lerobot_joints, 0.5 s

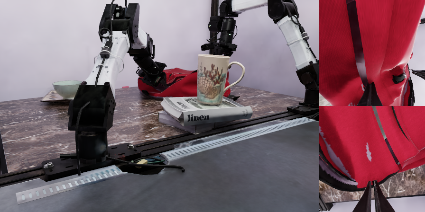R joints 8 121 114 -83 -11 -75, 405 -330 132, -2 21 -98, 98 -17 -6, 8. L joints -40 144 119 -23 22 -60, 450 -55 56, 23 -70 -68, 10 -68 73, 0. Camera -552 563 269, 83 -49 -25, -51 -86 -1
{"right_j1.pos": 8.1, "right_j2.pos": 120.8, "right_j3.pos": 114.1, "right_j4.pos": -82.6, "right_j5.pos": -11.5, "right_j6.pos": -74.7, "right_grip.pos": 9, "left_j1.pos": -39.9, "left_j2.pos": 144.0, "left_j3.pos": 119.5, "left_j4.pos": -22.9, "left_j5.pos": 22.5, "left_j6.pos": -60.1, "left_grip.pos": 0}

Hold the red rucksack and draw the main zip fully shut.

{"right_j1.pos": 8.2, "right_j2.pos": 120.9, "right_j3.pos": 114.0, "right_j4.pos": -82.7, "right_j5.pos": -11.6, "right_j6.pos": -75.3, "right_grip.pos": 0, "left_j1.pos": -40.6, "left_j2.pos": 145.5, "left_j3.pos": 120.0, "left_j4.pos": -18.8, "left_j5.pos": 22.8, "left_j6.pos": -60.8, "left_grip.pos": 0}
